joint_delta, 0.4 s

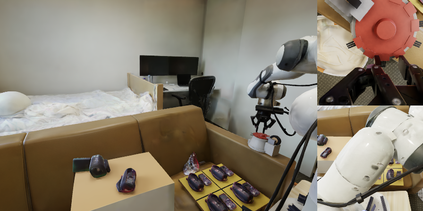R joints -58 55 3 -75 -2 124 6, 420 -587 340, -2 9 -100, 86 51 3, 30. Camera 1 467 776, 81 -52 -28, -54 -84 0

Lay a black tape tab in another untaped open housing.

R494528503528489518490499
